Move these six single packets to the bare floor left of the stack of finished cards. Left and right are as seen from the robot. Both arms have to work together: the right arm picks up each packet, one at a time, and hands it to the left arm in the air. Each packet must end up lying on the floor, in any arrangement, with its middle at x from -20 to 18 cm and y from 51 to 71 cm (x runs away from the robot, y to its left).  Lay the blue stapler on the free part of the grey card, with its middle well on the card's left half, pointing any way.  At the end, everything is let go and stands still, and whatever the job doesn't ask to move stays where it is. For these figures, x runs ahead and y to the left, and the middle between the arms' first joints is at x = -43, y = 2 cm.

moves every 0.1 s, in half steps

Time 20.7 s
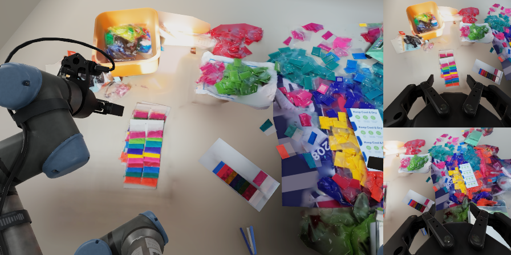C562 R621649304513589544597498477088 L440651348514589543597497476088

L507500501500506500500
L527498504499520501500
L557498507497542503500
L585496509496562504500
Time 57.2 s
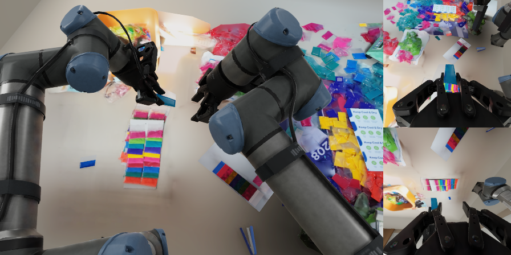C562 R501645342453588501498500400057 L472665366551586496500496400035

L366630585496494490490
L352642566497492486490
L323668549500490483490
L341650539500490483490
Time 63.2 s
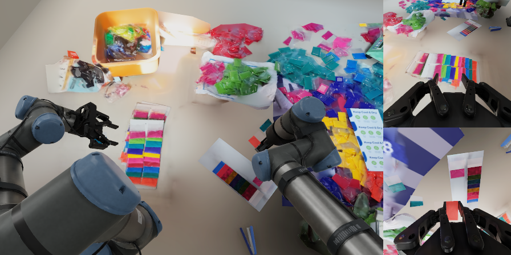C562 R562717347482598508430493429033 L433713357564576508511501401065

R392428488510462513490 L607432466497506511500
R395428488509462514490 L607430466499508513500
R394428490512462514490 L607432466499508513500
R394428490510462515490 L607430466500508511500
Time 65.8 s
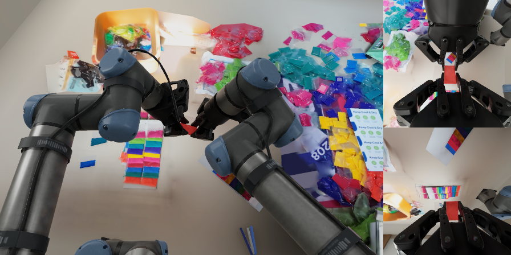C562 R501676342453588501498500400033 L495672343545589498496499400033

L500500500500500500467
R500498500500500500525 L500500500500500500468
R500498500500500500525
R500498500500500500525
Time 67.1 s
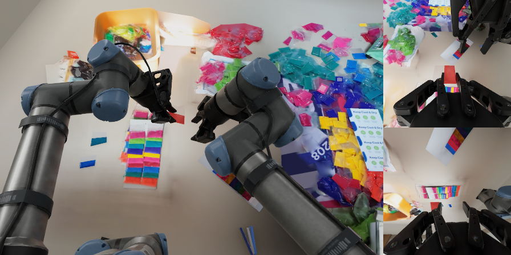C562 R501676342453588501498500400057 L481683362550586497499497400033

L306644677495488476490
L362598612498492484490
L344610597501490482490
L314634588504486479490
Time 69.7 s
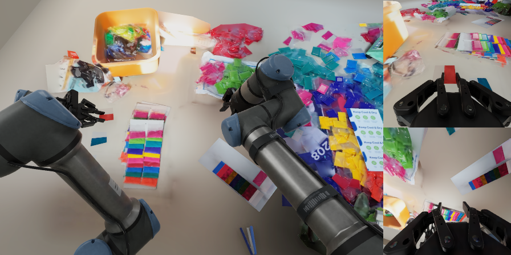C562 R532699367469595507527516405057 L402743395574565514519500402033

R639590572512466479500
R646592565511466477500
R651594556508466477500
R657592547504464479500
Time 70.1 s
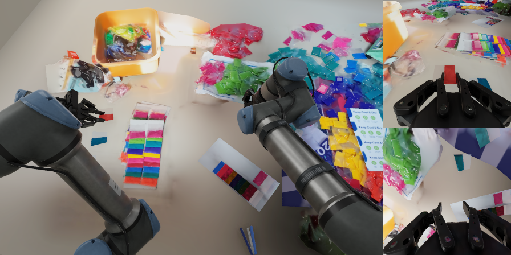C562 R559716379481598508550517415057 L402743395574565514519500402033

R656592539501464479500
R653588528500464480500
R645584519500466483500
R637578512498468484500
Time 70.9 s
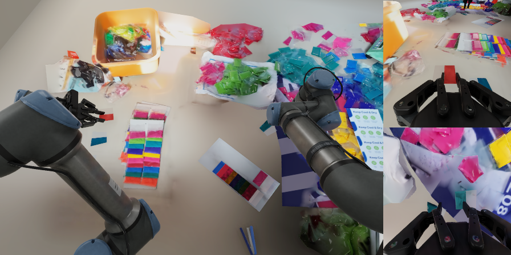C562 R606743384498600501580502440057 L402743395574565514519500402033

R559534496496486496500
R535520498498492496500
R516510498
R504504498
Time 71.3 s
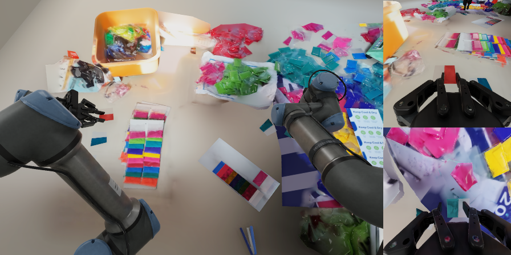C562 R612746383500600500583500444057 L402743395574565514519500402033

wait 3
R501504499 L500502500
R501506499 L500504500
R503508500 L500506500
R503508500 L501506499
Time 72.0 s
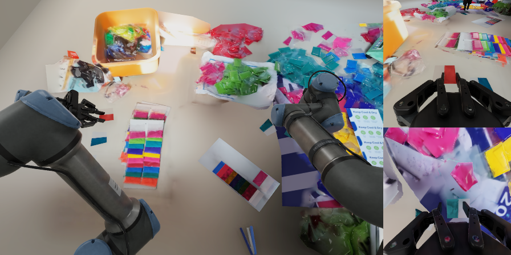C562 R612747383500600500583500444057 L402744395574565514519500402033

R503506500 L501506499
R501504501 L501506499
R501506501 L500506500
R501506501 L500506500
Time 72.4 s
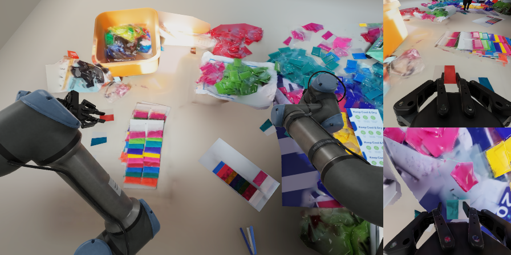C562 R613748383500600500583500444057 L402745395574565514519500402033

R501504501500502500460 L500504500500500500530
R501500499500502500460 L500502500500500500530
R500500500500500500460 L501500499500500500530
R500500500500500500461 L501500499500500500520
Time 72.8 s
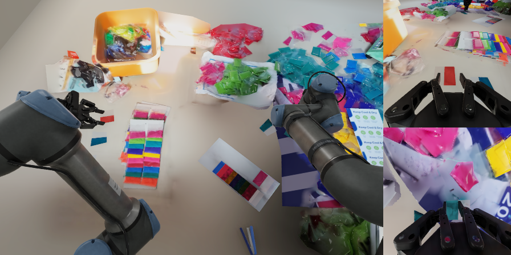C562 R613748383500600500583500444033 L402745395574565514519500402059

R501500501500500500467 L501500499500500500506
R501500501500500500467
R500500500500500500467
hold
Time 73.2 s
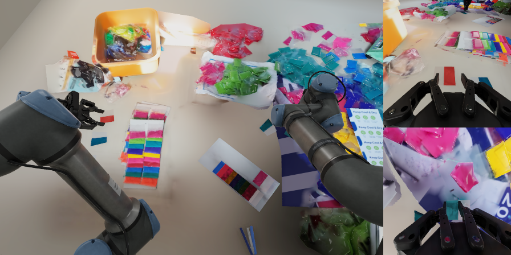C562 R613748383500600500583500444033 L402745395574565514519500402062

hold
R499478499 L500476500
R499456499 L500454500
R467428485497508506490 L525428482500502506500
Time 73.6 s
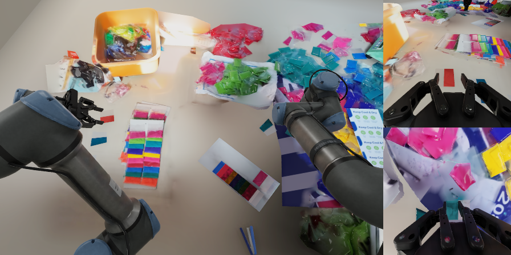C562 R612743383500600499582500443033 L402740395574565514519500402062

R436420472496518510490 L552422463500504508500
R407420458495526511490 L577422446499506510500
R404428455495526511490 L578428445499506510500
R401432453495526511490 L581432442499506510500
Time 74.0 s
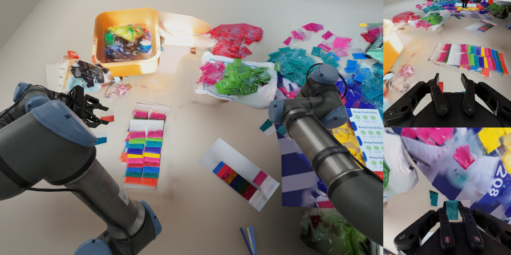C562 R597730376493600497573503432033 L414726386571570512516501401062

R401432453493524513490 L581432442499506510500
R401432453493524513490 L581432442499506510500
R400430454495524511490 L581432442499506510500
R401430453495526511490 L581432442499506510500
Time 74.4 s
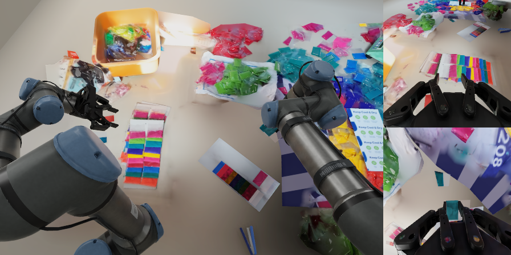C562 R579717367484599495561505421033 L429714375566574509512501401062

R401432453495526511490 L581434442499506510500
R401432453493526513490 L582434443499506510500
R401432453495526511490 L581434442499508510500
R401430453493526513490 L582432443499508510500
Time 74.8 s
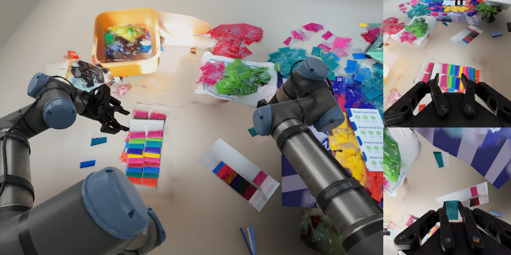C562 R561705359476597494546506412033 L444701365562578506508502400062

R401432453495526511490 L579432443497506511500
R400432454493524513490 L581432444499506510500
R400432454495524511490 L582432446499506510500
R400432457493524513490 L584432447499506510500
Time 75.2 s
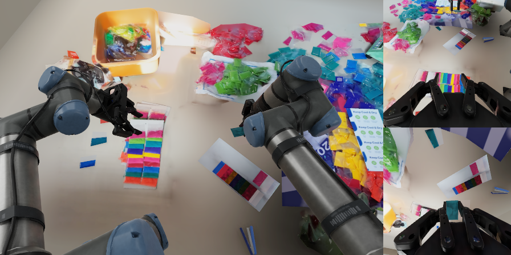C562 R543693351468595495532505405033 L458689355557582503504501400062

R399432458495526511490 L585432449499506510500
R397432463495526511490 L587432453499506510500
R396430464495526511490 L588432457499506510500
R395430471493526513490 L590432464499506510500
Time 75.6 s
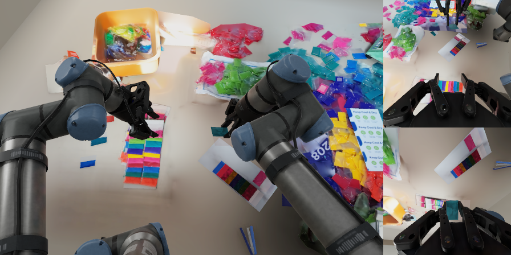C562 R525681344461592497515503401033 L474676347552586501501501400062

R395428477495526514490 L591432468499506510500
R404436488496526513490 L584438481499506510500
R416444495495524511490 L576446490499506510500
R435458501496516507490 L558460497499504507500
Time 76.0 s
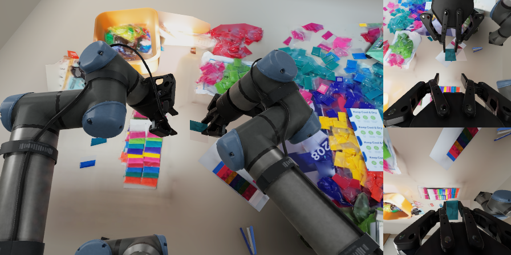C562 R508670342454589501499500400033 L489665343546589499497500400062

R446466501499506504490 L548468499
R463478501 L531480499
R475484501 L523486499
R489492500 L511494500
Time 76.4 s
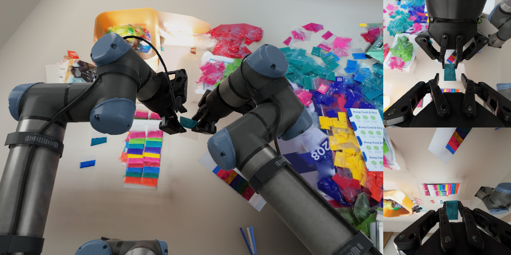C562 R502666342453588501498501400033 L495662343545589499497500400062

R494496500 L506496500
hold
hold
hold
L501500501500500500460
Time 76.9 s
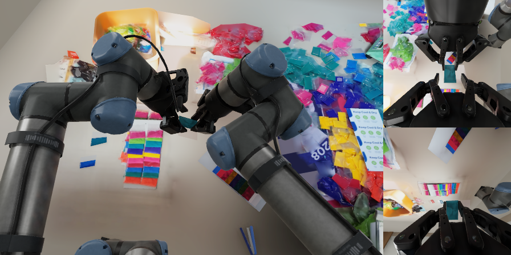C562 R501665342453588501498500400033 L495661343545589499497500400061

L501500501500500500460
L500500500500500500460
L500500500500500500460
L500500500500500500467
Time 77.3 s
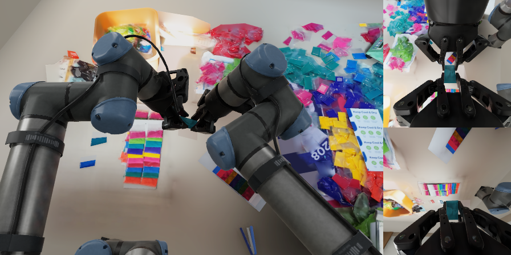C562 R501666342453588501498500400033 L495661343545589498497500400033

L500500500500500500467
L500500500500500500468
R500500500500500500525
R500500500500500500525
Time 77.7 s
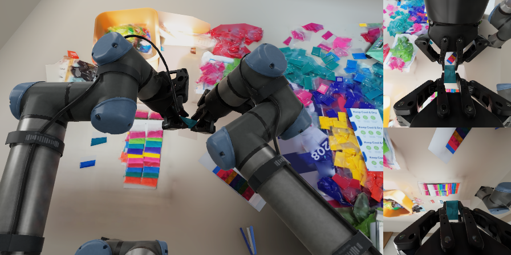C562 R501666342453588501498500400037 L495661343545589498497500400033

R500500500500500500525
R500500500500500500516
hold
hold
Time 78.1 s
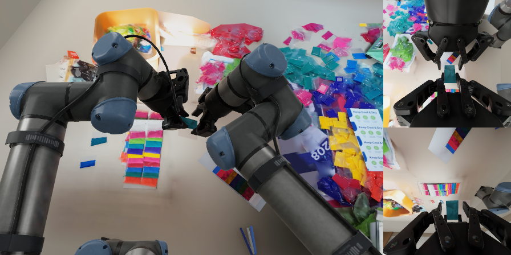C562 R501665342453588501498500400057 L495661343545589498497500400033

hold
L493504513
L471520547499500499490
L436544593496498496490
L394572637493494490490
L352596663493492487490
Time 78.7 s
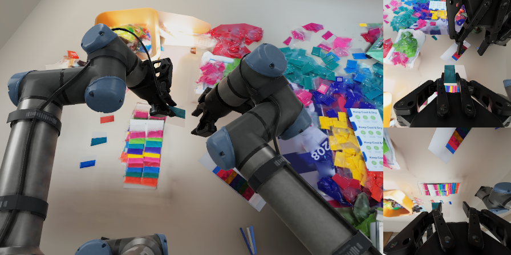C562 R501665342453588501498500400057 L482670361549587497499497400033

L309622674493490485490
L269648666494490480490
L341602600497492486490
L326612580500492483490
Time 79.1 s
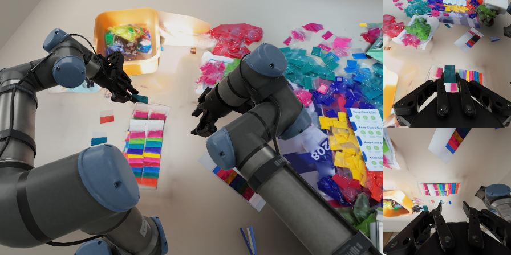C562 R501665342453588501498500400057 L448692386557582497504494400033

L295634570504488482490
L316622559502490483490
L324622531504488484490
L314634513507488481490
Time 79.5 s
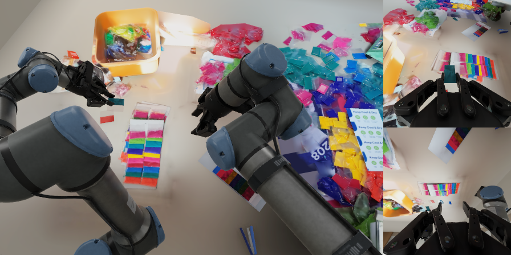C562 R501665342453588501498500400057 L415715395566575503510495401033

L333620509505488483490
L360608493508490486490
L369604483507490487490
L351620474508488486490
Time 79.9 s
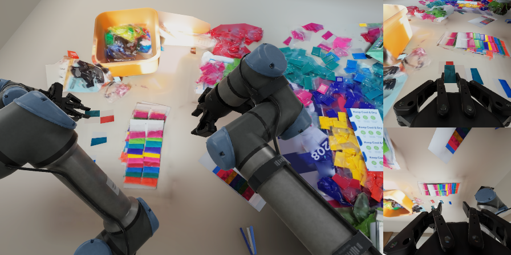C562 R501665342453588501498500400057 L389734395572569510516498401033

L412574479505492491490
L463532490503496497490
L491510497
hold
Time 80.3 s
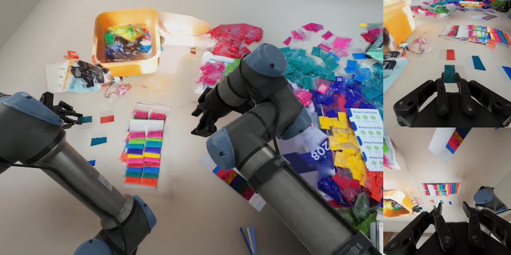C562 R501665342453588501498500400057 L378743392574566514519500402033

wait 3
R503504506
R513518521503496497500
R529538542507492493500
R548560565512486487500
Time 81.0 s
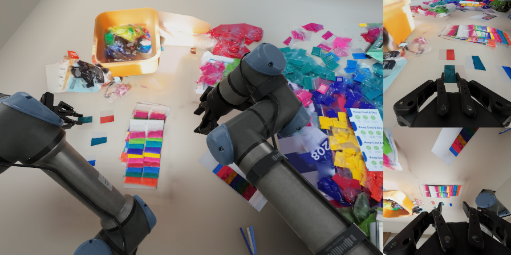C562 R504670347455589502501503400057 L378744392574566514519500402033

R567580583515482484500
R586598596517478480500
R603612601515474478500
R618622602515470476500
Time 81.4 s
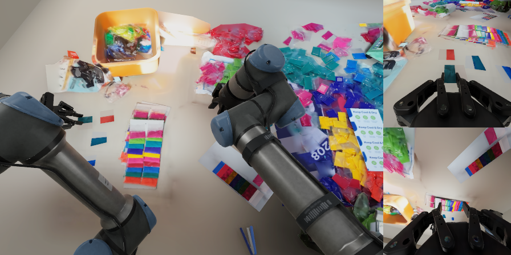C562 R520688364466594505517511402057 L378744392574566514519500402033

R634630600514468474500
R646636593512466473500
R655640584508464474500
R659638571505464474500
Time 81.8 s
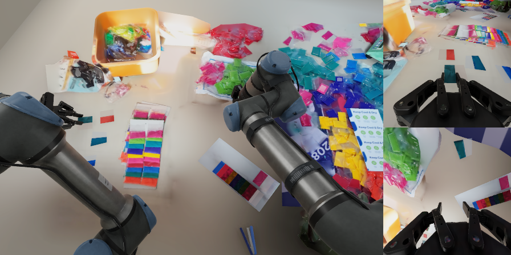C562 R547713380481598506540513409057 L378744392574566514519500402033

R658634557501464476500
R652626543499466477500
R641616532497468480500
R625600520497472483500
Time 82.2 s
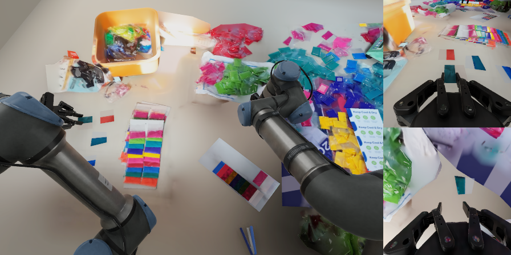C562 R573736388494600502560505420057 L378744392574566514519500402033

R605582512494478486500
R579562507496484490500
R550538503497490494500
R521516501
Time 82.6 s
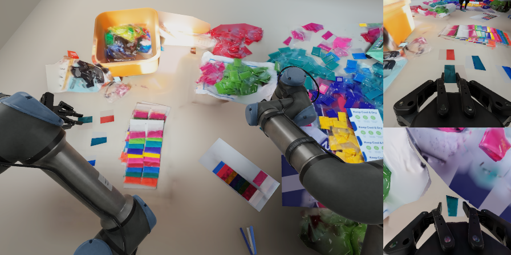C562 R586746389500600499567500426057 L378744392574566514519500402033

R507504498
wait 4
R501502501
R501504501 L500502500
R501506501 L500504500
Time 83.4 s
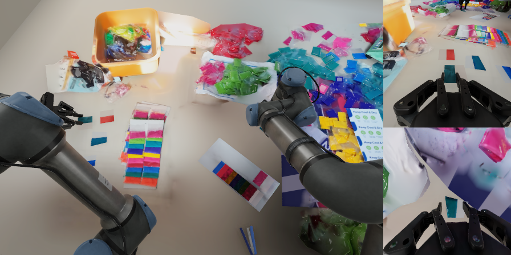C562 R587747389500600499568500426057 L378744392574566514519500402033

R500506503 L500506500
R500506503500502500500 L500506500
R500506503 L500506500
R500504503 L500506500
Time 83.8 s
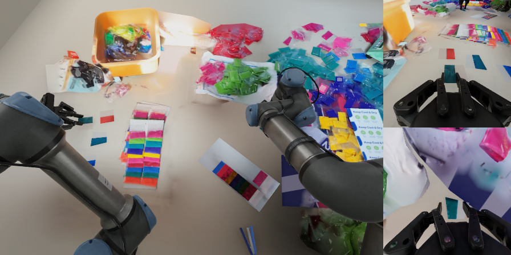C562 R587748389500600499567500426057 L378745392574566514519500402033

R500504503 L500504500
R500502503500502500460 L500502500500500500530
R501500501500502500460 L500500500500500500530
R501498501500502500460 L500500500500500500530
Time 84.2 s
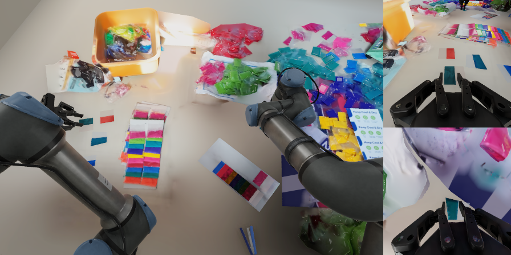C562 R587748389500600499567500425036 L378745392574566514519500402048

R500500500500500500461 L500500500500500500520
R500500500500500500467 L500500500500500500506
R500500500500500500467
R500500500500500500467
hold
R500476500 L500476500
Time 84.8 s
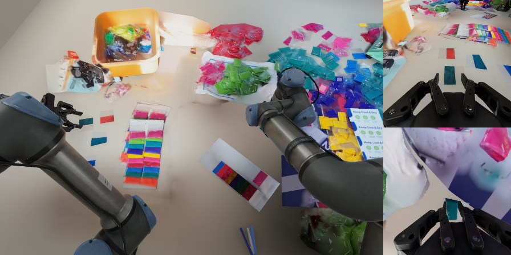C562 R587748389500600499567500425033 L378745392574566514519500402062

R499454499 L501454499
R477428484499506504490 L531428485500502503495
R455422468497512509490 L560420469502504507495
R435422455497518511490 L588420457500506508495
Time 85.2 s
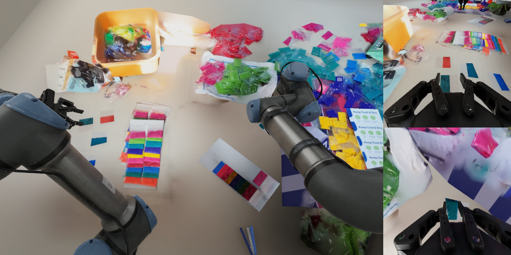C562 R583736386497600498563501422033 L385733388573567513518500402057

R434428451497518511490 L591424454500506511500
R431432448496518510490 L595428453499506510500
R431432448495518511490 L595428453499504510500
R431432448495518511490 L595430453500504508500
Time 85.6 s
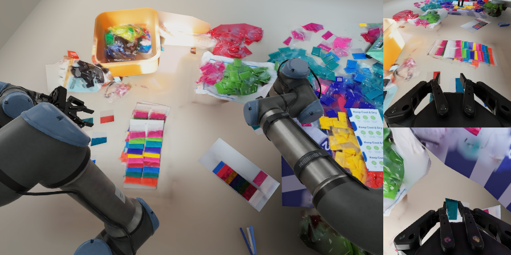C562 R570724377490599497553503415033 L402721380569572510515500401057

R431432448496518513490 L595430453500506508500
R431432448496516513490 L595430453502506510500
R431432448496516513490 L595430453499506510500
R432432449495518511490 L597430451499506510500
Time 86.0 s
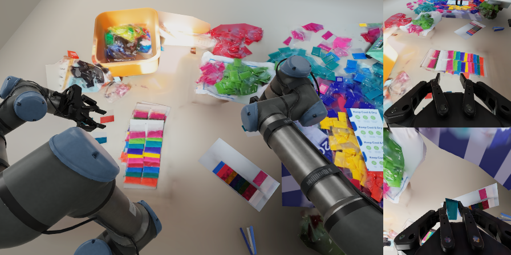C562 R558712367481598496543504410033 L419708371565576508511501401057

R432432449496518510490 L597430451499506510500
R432432449496518510490 L597430451500506511500
R431432448497516511490 L595430453499506510500
R430432449496518513490 L595430453500506508500
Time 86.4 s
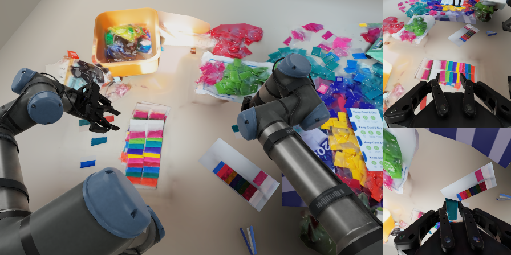C562 R547701360475597496534505406033 L435697363561579505508501400057

R430432449496518513490 L595432453500506508500
R430432452495518511490 L597432451502504510500
R428432454495516511490 L598432453499506510500
R425432456495518511490 L598430455499506510500
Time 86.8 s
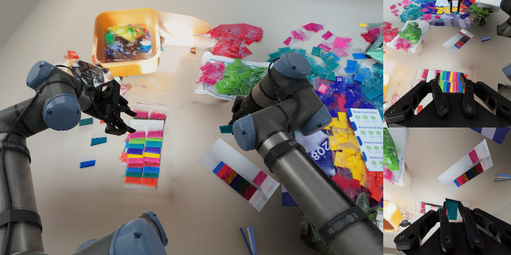C562 R533687350467594496521504402033 L454683354556583503504501400057

R426430459496518513490 L598430458499506510500
R424430463497518511490 L600428460500504508500
R421430466497516511490 L600430460500504508500
R419430475497518511490 L601430467500506508500
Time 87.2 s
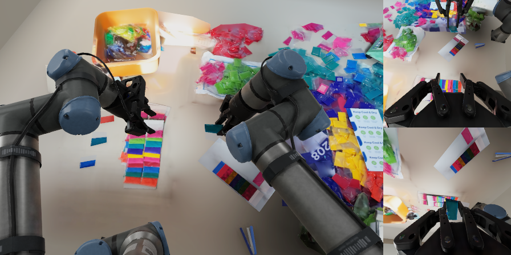C562 R519675344460592499510503401033 L473671346551586501501500400057

R418430482496518513490 L603430471500506511500
R425436492496518513490 L593436484499506510500
R432444499495516511490 L582444490499506510500
R449458501497510509490 L562458499500504506500
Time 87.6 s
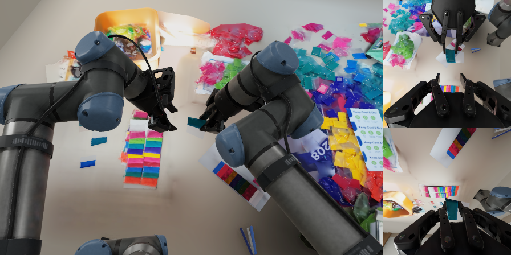C562 R507664342453589501499500400033 L489660343546589498497499400057

R458466501 L552466497
R470478499 L534478499
R479484499 L525482499
R490494499 L511490500
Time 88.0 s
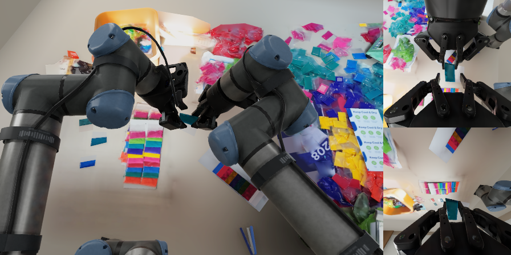C562 R501660342452588501498500400033 L495656343545589498497500400057

R496496499 L506494500
hold
hold
L503498500500500500460
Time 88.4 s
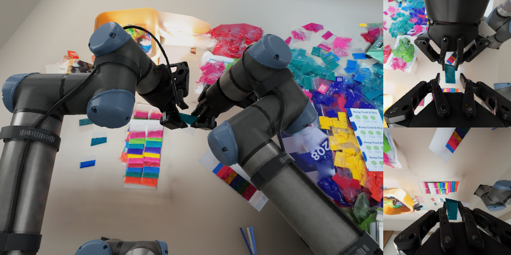C562 R501660342452588501498500400033 L495656343545589498497500400056

L500498500500500500460
L500498500500500500460
L500498500500500500464
L500498500500500500472
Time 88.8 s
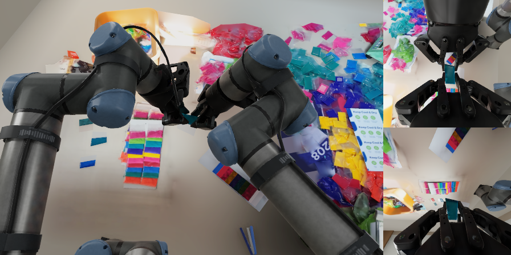C562 R501659342452588501498500400033 L495656343545589498497500400028

L499498501500500500472
R500500500499500499540 L500500500500500500472
R500500500499500499540
R500502500500500500540
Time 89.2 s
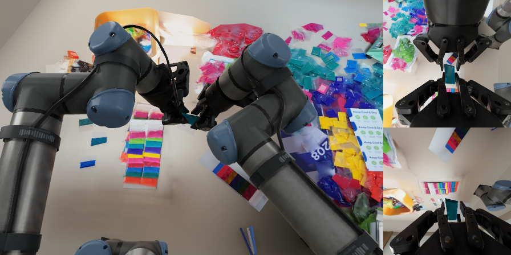C562 R501660342453588501498500400049 L495655343545589498497500400028

R500500500500500500529
R500500500500500500516
hold
hold
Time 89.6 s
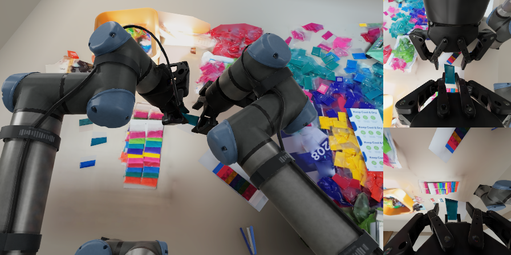C562 R501659342453588501498500400072 L495656343545589498497500400028

hold
L492506512
L467524540499498499490
L428554581496496496490
L385584617494494494490
L342612637491494492490
